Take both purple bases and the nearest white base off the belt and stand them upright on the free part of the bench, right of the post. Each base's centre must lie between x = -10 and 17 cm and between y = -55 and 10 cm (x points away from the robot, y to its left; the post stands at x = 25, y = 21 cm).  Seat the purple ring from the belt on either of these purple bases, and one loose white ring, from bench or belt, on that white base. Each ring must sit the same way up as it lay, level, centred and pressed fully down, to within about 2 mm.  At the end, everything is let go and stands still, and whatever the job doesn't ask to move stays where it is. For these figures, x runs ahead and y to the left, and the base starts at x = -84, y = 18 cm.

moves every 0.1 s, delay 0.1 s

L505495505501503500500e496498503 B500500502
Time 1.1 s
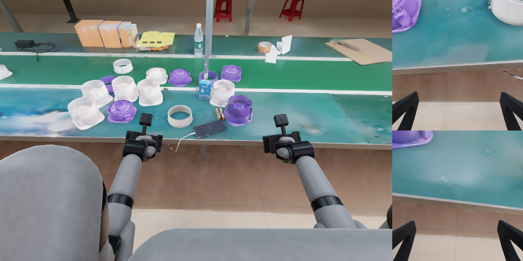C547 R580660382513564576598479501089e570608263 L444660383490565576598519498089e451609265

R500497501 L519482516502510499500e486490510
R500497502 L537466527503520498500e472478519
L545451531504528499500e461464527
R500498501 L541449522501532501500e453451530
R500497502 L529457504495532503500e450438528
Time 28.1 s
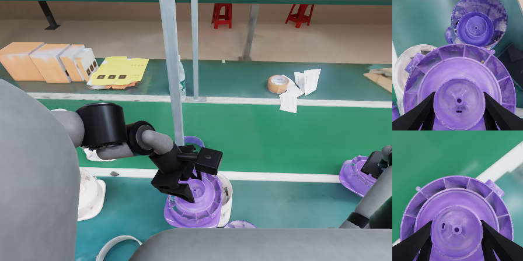C546 R638632331539579548576502435050e561612261 L503609304548585480466498406049e414528268

R538510455499497499490 L571501498503499499490
R533514460499497499490 L572501500503498499490
R521521473500496500490 L573503494501499498490
R516524480499496500490 L573503492501498497490e558539550
R508522490499497501490 L573504492501497497490e565539542
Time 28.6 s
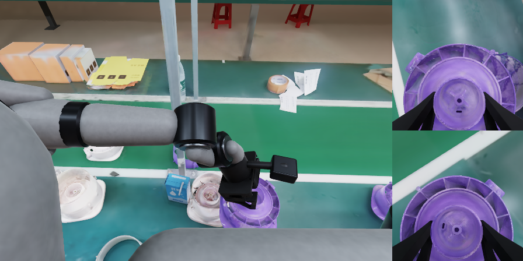C546 R653638312537579549580500440050e568612246 L536611302549586484470499405049e432544295

R504517495e493502502 L573504493501498498490
R502508499e492502505 L573507492500497498490
R501504500 L573508491501496498490
R502502500 L572512490500496498490
R502501500 L572515490500496497490
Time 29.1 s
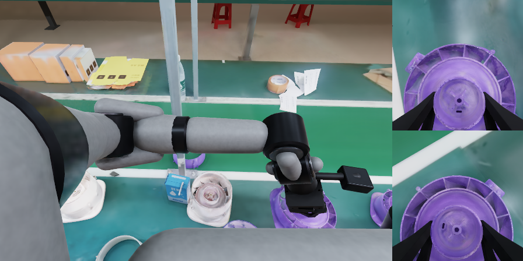C546 R654644310535579549581500442050e567613245 L569616299549586488477500403049e465563307

L567523491500495498490
L562528491501494498490
L550532495501493498490
L540533495501492497490
L525532498501492498490
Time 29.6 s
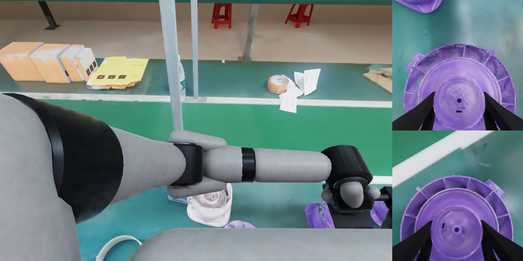C546 R654644310535579550581500442050e567613245 L595631296550586492487499401049e491575301

L515529498501494498490
L510521500501495498490
L506515502502496499490
L505506502502498498490
L504502502
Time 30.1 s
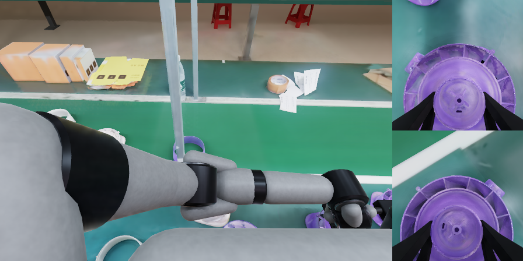C546 R654644310535579550581500442050e567613245 L600643295551586496495499400049e497581295

L503501502
L502501502
L502501502
L501501502
L501501501
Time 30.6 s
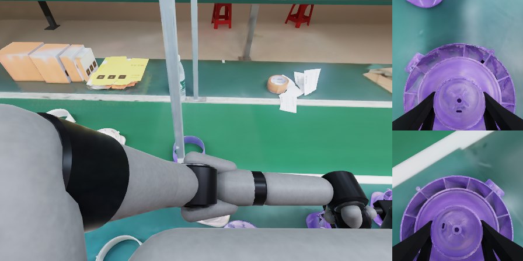C546 R654644310535579550581500442050e567613245 L601644295552585497495500400049e497581295

hold
R500501500500499500522 L501501501500500500522
R500501500500499500522 L500501501500500500522
R500501500500500500520 L500501500500500500520
hold
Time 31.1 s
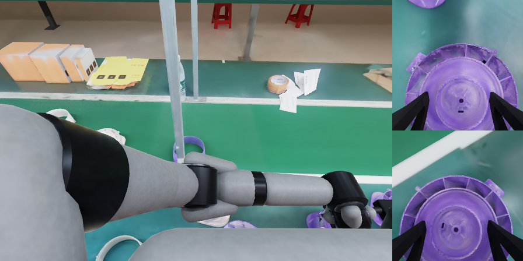C546 R655644310535579550581501442068e567613245 L601644296552585498496500400067e497581295

hold
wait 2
R498491502500492499500 L495489500
R497482503499485499500 L490478501
R496474504498481498500 L474470505
R493472507498481498500 L456474509
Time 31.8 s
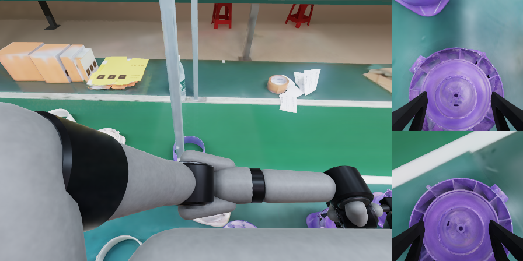C546 R653640311528579554588501453070e571611240 L599636294554584497495500400069e493581296

R485476513498482498500 L439482511
R479481517499484499500 L432487513e436502504
R470489525499483499500 L428492514e431497500
R462496531498482499500 L429494512500499501500
R457502535499482500496 L428496512
